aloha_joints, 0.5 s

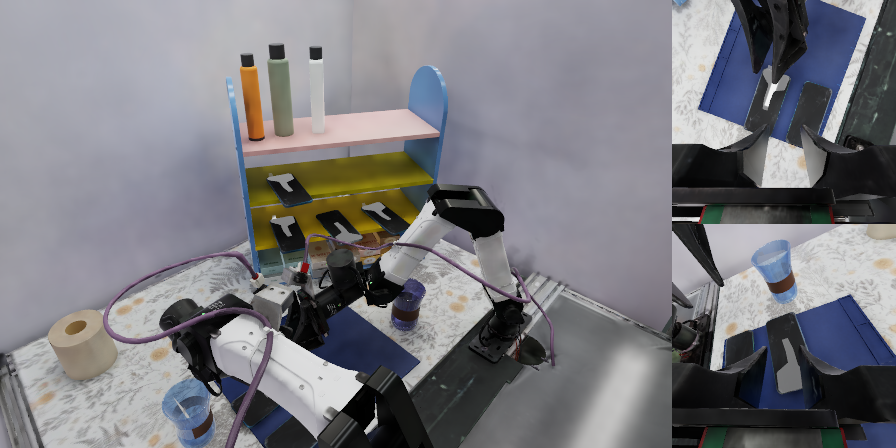R joints 49 114 55 47 -30 12, 265 144 98, 18 97 -18, 93 -23 -29, 39. L joints 6 63 56 -69 47 70, 202 222 166, 24 -71 -66, -94 -33 1, 39. Camera -201 457 750, 60 -59 -54, -70 -71 0
[0.097, 1.099, 0.977, -1.199, 0.824, 1.221, 0.46, 0.859, 1.986, 0.965, 0.821, -0.516, 0.211, 0.45]

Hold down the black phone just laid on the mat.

[0.097, 1.099, 0.977, -1.199, 0.824, 1.221, 0.46, 0.818, 1.860, 0.923, 0.465, -0.346, 0.547, 0.35]
